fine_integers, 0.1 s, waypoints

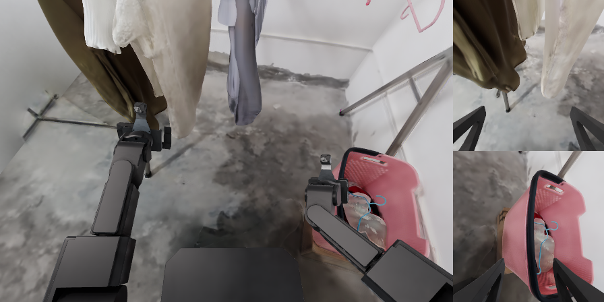R 452 -322 678, 43 -59 -69, -27 -81 52, 55. L 604 264 790, 84 7 -53, -1 -99 -16, 99. Base. Camera 220 24 1306, 50 0 -86, 0 -100 0
45153,-32174,67842,24315,-1724,6722,5504,60434,26377,78972,-26353,1280,-14477,9909,0,0,0

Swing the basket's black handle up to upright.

45440,-32327,67863,24200,-1622,6970,5596,60439,26375,78979,-26350,1281,-14484,9909,-28,67,-10
